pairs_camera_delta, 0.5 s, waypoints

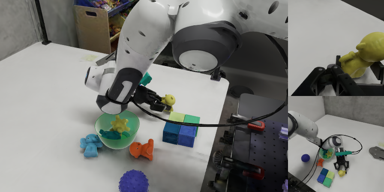R 90 34 982, 84 30 46, 27 50 -83, 54. Camera 640, 0 -81 -59

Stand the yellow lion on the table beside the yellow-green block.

position x=-12 y=+7 z=+4 rotation rx=+0.1 ry=-0.5 rz=+0.7 grip=-39
